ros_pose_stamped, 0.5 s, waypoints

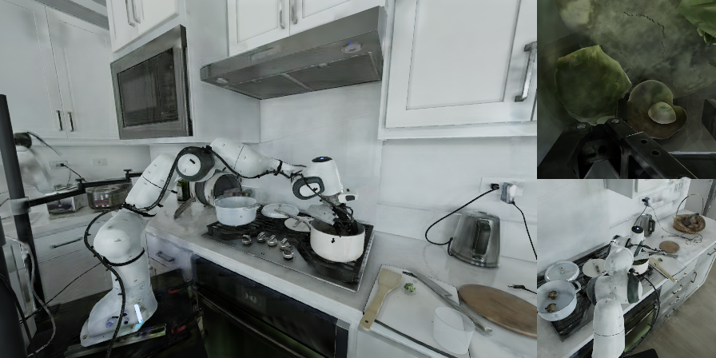R 735 -352 93, 36 -8 -93, 12 99 -3, 63. Camera 61 -819 459, 54 83 -16, 84 -55 -1
pose: {position: {x: 0.7355, y: -0.3516, z: 0.0925}, orientation: {x: 0.057, y: 0.981, z: -0.028, w: 0.184}}
gripper: {position: 0.0626}

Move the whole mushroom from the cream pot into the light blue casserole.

pose: {position: {x: 0.7489, y: -0.3614, z: 0.0735}, orientation: {x: 0.088, y: 0.978, z: -0.034, w: 0.184}}
